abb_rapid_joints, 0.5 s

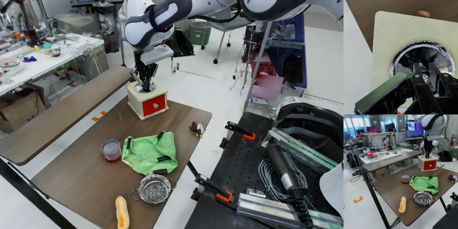R joints -15 61 8 -62 -8 123 7, 759 -128 129, -1 0 -100, 24 97 0, 18. Camera 231 478 630, 41 -64 -65, -84 -54 0
MoveAbsJ [-14.9,61.3,8.3,-62.0,-8.0,123.4,7.3], vmax, fine, tool0;
g_MoveTo 17.8;

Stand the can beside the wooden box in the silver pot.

MoveAbsJ [-12.8,54.1,8.6,-71.6,-7.9,125.9,10.7], vmax, fine, tool0;
g_MoveTo 84.1;
